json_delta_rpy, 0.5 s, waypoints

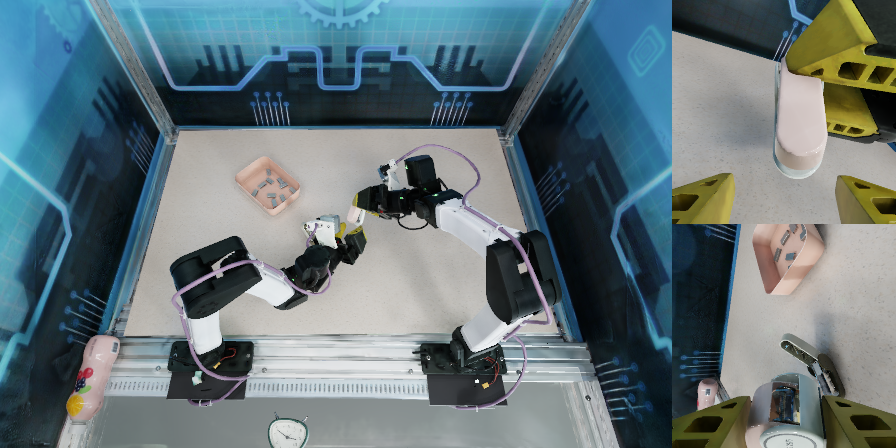R 343 -56 158, 23 84 -50, 22 -54 -81, 34. L 294 -35 124, 84 -53 -13, -42 -78 47, 52. Camera -169 -1 944, 50 1 -86, 1 -100 0

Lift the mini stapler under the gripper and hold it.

{"right": {"position": {"x": 0.8, "y": -0.9, "z": -1.9}, "rotation": {"roll": -0.3, "pitch": 0.5, "yaw": -0.3}, "grip": 0.31}, "left": {"position": {"x": 15.5, "y": -12.2, "z": 11.0}, "rotation": {"roll": -0.4, "pitch": -1.7, "yaw": -0.7}}}
